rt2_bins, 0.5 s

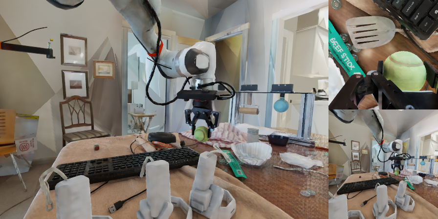R 746 26 88, 4 1 -100, -26 97 0, 63. Camera 186 -389 246, 65 75 -9, 76 -65 2

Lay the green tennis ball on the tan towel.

0 111 157 144 128 128 129 189
